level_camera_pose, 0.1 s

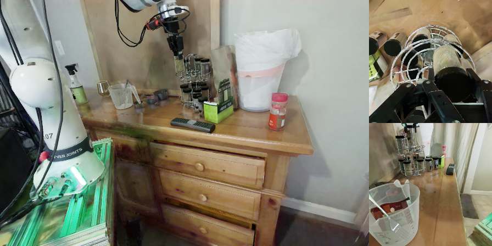R -39 103 926, 13 99 5, -41 1 91, 45. Camera 360, -4 45 89, 100 10 0
R490526481513599505459501591045

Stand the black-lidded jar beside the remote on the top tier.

R491527483512599506457500590004
